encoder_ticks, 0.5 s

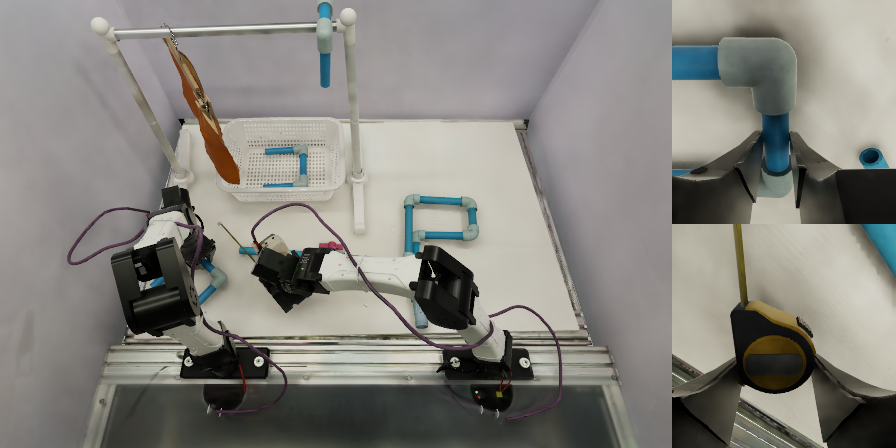R joints 74 125 99 -42 14 28, 157 150 58, 32 29 -90, 68 -73 1, 55. L joints 18 90 50 -38 -8 -32, 252 398 32, 15 20 -97, 79 -62 -1, 21. Camera -164 49 967, 49 0 -87, 0 -100 0
2887,3466,3178,1569,2204,2363,55,2258,3067,2612,1618,1955,1682,21

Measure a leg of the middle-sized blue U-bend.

2887,3466,3178,1569,2204,2363,30,2272,2919,2517,1588,2058,2096,0
